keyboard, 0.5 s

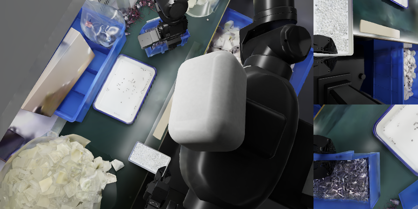R 54 947 449, -1 98 19, -35 -18 92, 7. L 39 1005 -90, 31 72 63, 90 0 -44, 2. Camera 1052, 0 98 19, 100 0 0

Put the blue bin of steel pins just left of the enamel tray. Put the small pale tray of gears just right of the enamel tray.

R> a23 r1 s67 q24 x7 L> x2
